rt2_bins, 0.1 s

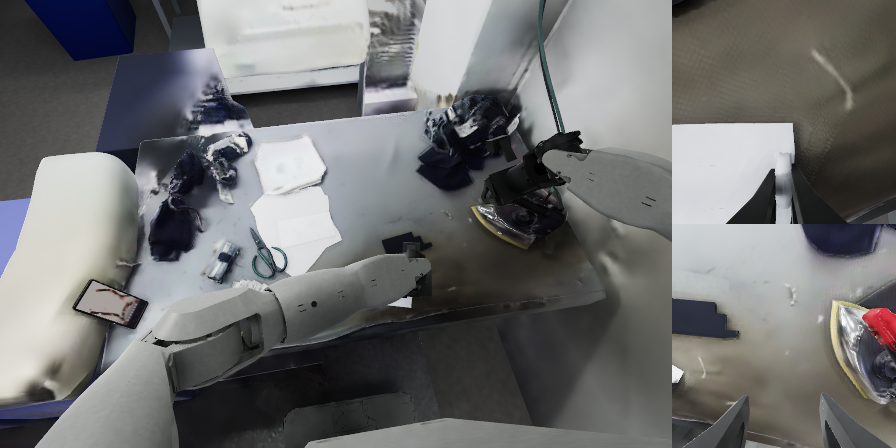R 546 -377 244, 29 6 -95, 24 -97 1, 44. L 417 -190 16, 7 -21 -97, -27 -95 18, 9. Base. Head -8 61. Camera 170 50 886, 48 -7 -88, -14 -99 0

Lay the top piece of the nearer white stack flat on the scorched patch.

0 128 128 128 128 128 128 129 129 126 127 129 126 129 255 128 128 128 128 128
